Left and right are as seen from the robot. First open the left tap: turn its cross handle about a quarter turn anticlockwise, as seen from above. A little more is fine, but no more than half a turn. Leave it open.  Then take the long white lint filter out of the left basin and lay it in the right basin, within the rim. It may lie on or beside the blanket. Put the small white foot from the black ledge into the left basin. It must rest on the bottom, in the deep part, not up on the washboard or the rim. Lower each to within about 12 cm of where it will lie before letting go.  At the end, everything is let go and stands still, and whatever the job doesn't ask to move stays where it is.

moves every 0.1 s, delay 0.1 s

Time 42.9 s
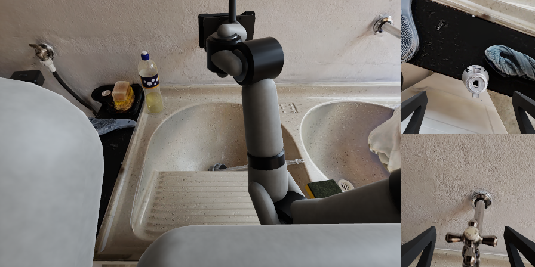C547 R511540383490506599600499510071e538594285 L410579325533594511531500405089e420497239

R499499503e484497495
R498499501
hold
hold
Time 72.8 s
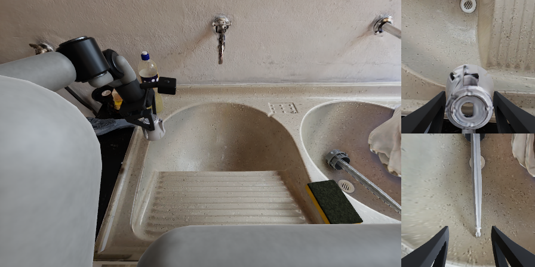C547 R638606309494591541599500513044e610498236 L466596352529596502506500400049e413535271

L508497506
L506497505
L505497502
L503496503
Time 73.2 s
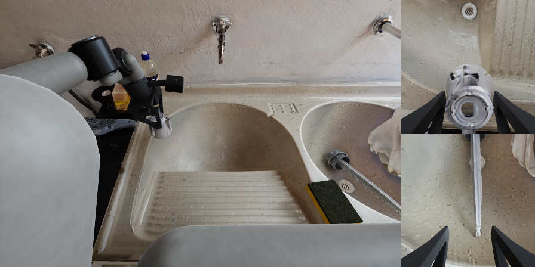C547 R638606309494591541599500513044e610498236 L470596354530595502504501400049e415537274

L504497503500501501490
L506497504
L506497504
L502496503
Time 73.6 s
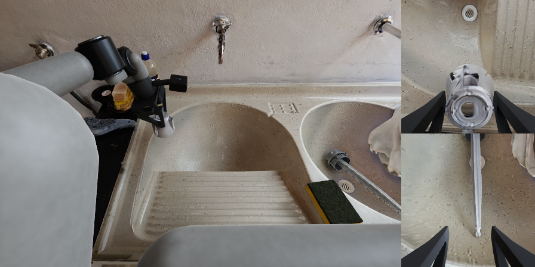C547 R638606309494591541599500513044e610498236 L472596355529596502503501400049e416538276

L500496501
L498497500
L498497500
L499497500
L499497500
L499498500
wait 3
L503503501
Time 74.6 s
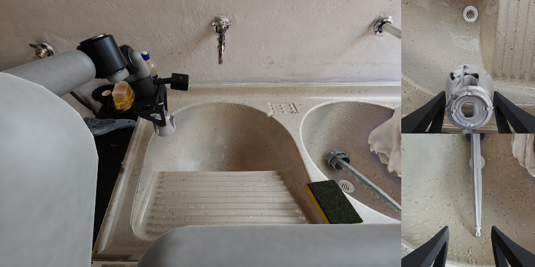C547 R638606309494591541599500513044e610498236 L473595355529596502503501400049e416539277

L506508502
L515518503
L521526504
L518520502
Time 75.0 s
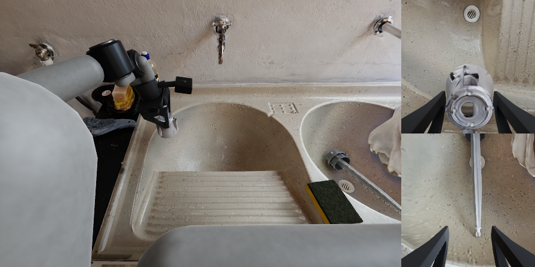C547 R638606309494591541599500513044e610498236 L476600357528596502503501400049e418541279

L517520502
L518524506
L523529506
L526532502
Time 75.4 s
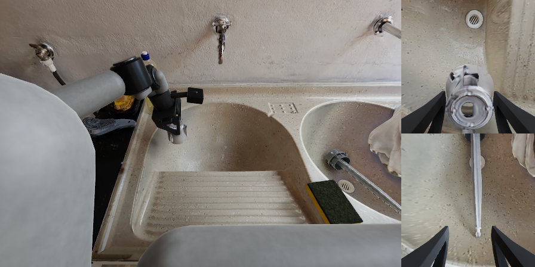C547 R638606309494591541599500513044e610498236 L483609358528596502503501400049e422548283

L524529504
L524528505
L525529504
L525530503
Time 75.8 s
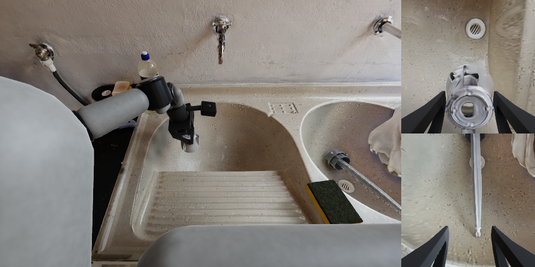C547 R638606309494591541599500513044e610498236 L491621360528596502503501400049e428557288

L525529503
L524530503
L523531502
L523531501
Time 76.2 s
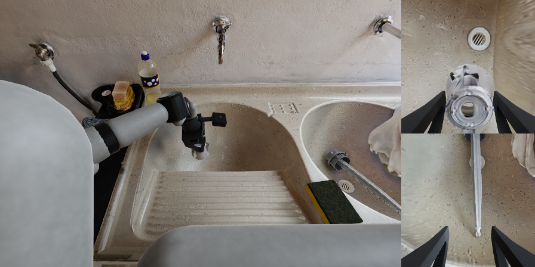C547 R638606309494591541599500513044e610498236 L499634362528596502504500400049e436565291

L522532500
L522532499
L520532498
L518531497
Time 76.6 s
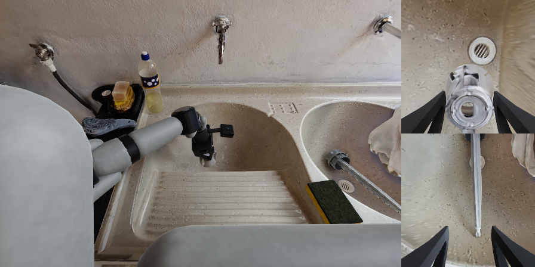C547 R638606309494591541599500513044e610498236 L506647363528596502504500400049e444572293

L515527498
L513523498
L510516499
L508512499
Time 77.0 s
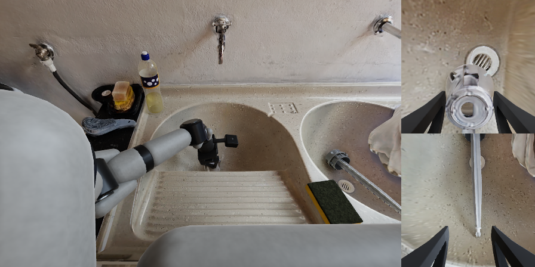C547 R638606309494591541599500513044e610498236 L510658362528596501504500400049e450577293

L506511500
L505510500
L504508501
L504506502
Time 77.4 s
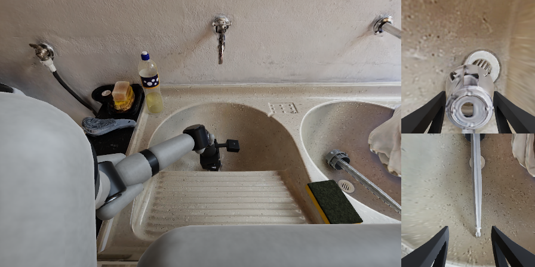C547 R638606309494591541599500513044e610498236 L512663361528596500503500400049e453579293

L504504502
L504505501
L503506502
L503504501
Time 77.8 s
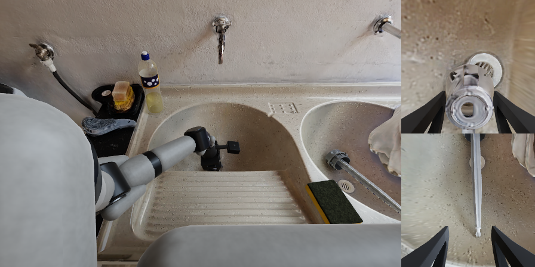C547 R638606309494591541599500513044e610498236 L513665361528596501503500400049e454580293

L502501501
L503499502
L502499502
L502499502
L502499502
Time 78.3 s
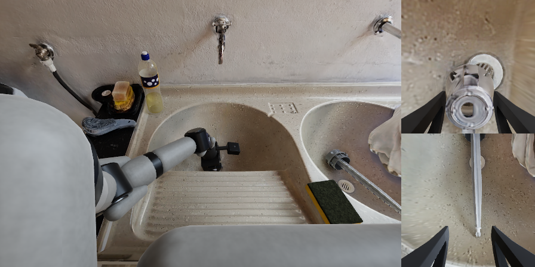C547 R638606309494591541599500513044e610498236 L513666361528596501503500400049e455580293

hold
hold
L500499500500500500537
L500499500500500500537
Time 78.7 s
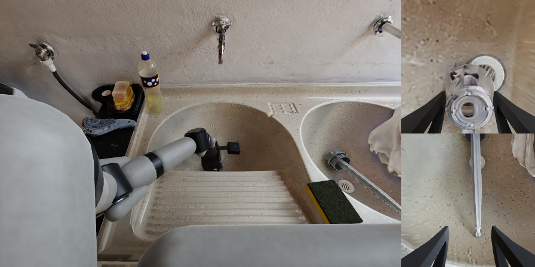C547 R638606309494591541599500513044e610498236 L513666362529596501503500400051e455581293

L500499500500500500532
L499499500500500500512
hold
hold
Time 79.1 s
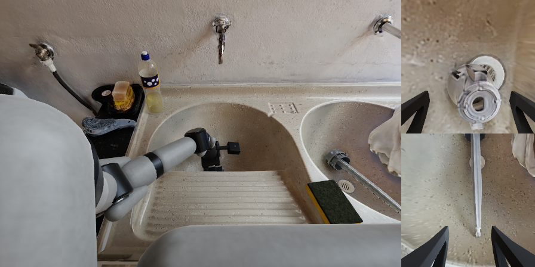C547 R638606309494591541599500513044e610498236 L513666362529596501503500400084e455581293

hold
L499494500
L499490500
L498479500
L496469499
L491457500
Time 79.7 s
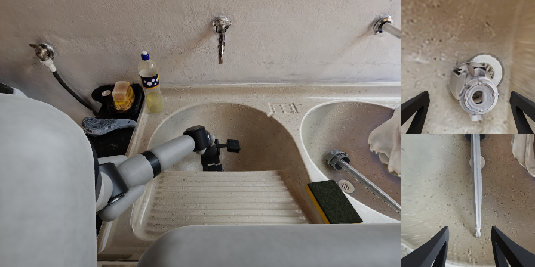C547 R638606309494591541599500513044e610498236 L513661362529596502504501400084e452579293

L487452500
L482449500
L480448498
L477447496
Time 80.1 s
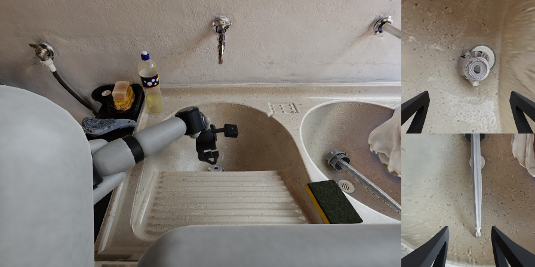C547 R638606309494591541599500513044e610498236 L508642362530595502503501400084e443570293

L474448496
L471449496
L469448496
L472454494
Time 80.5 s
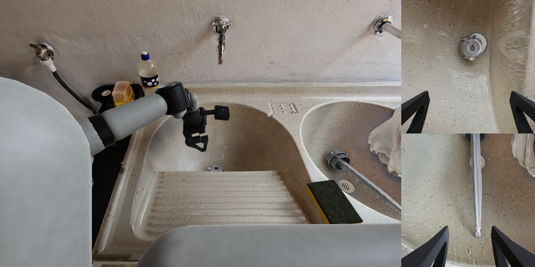C547 R638606309494591541599500513044e610498236 L499622360529596502503501400084e433559291

L475459494
L483472494
L489481496
L496491496
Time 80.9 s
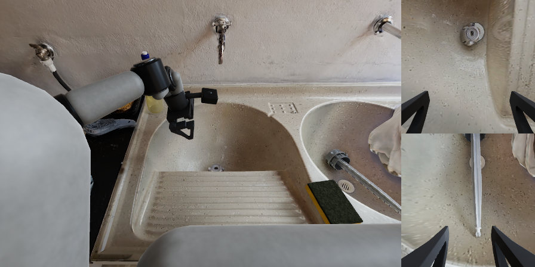C547 R638606309494591541599500513044e610498236 L490608360529596503503502400084e426549287

L499496496
L501497497
L501497497
L501497497
L501497497
